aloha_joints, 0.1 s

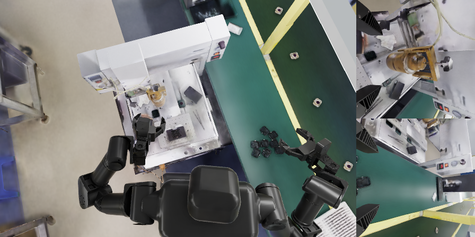R joints 27 -25 -63 -149 -25 69 71, 303 -387 193, 72 48 -50, 49 -86 -12, 94. L joints 4 48 22 -153 125 63 79, 369 234 204, 80 -10 -59, -13 -99 -2, 94. Camera 139 101 1267, 20 1 -98, 3 -100 -1
[0.069, 0.835, 0.382, -2.669, 2.188, 1.094, 1.385, 1.00, 0.479, -0.428, -1.106, -2.593, -0.443, 1.206, 1.231, 1.00]

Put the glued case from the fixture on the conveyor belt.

[0.069, 0.835, 0.382, -2.669, 2.188, 1.094, 1.385, 1.00, 0.382, -0.431, -0.936, -2.554, -0.420, 1.186, 1.218, 1.00]
